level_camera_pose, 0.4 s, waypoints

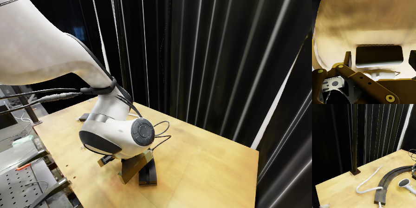R -200 462 377, -48 77 42, -66 -1 -75, 88. Camera 480, -1 49 87, 100 3 0
R450615344452577542434499425088

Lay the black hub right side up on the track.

R453608342459585534434498425087
